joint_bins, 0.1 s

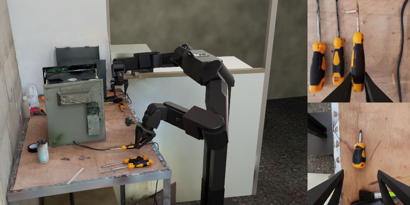R joints -44 70 44 -87 -79 74 68, 465 -363 74, 4 42 -91, 100 -9 0, 55. L joints 49 -58 -64 126 61 62 -70, 513 279 56, 46 0 -89, 0 -100 0, 20. Torso joints 20. Base. Camera 847 1682 783, -26 -90 -34, -96 28 0

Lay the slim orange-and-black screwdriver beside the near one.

142 128 119 128 141 123 117 144 125 128 128 128 128 127 134 0 128 128 128 128
